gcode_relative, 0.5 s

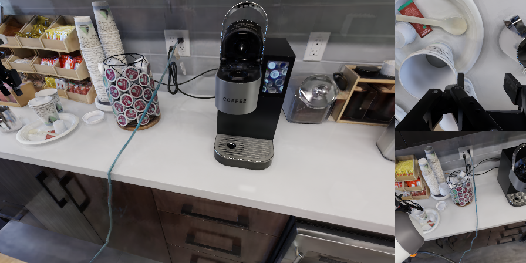R 528 294 164, 7 -1 -100, -16 99 -2, 54. Camera 56 -606 483, 76 23 -60, 27 -96 -3

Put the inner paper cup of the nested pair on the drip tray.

G91 G1 X16.8 Y-40.6 Z-0.2 A-0.3 B1.5 C-0.4 S50.4
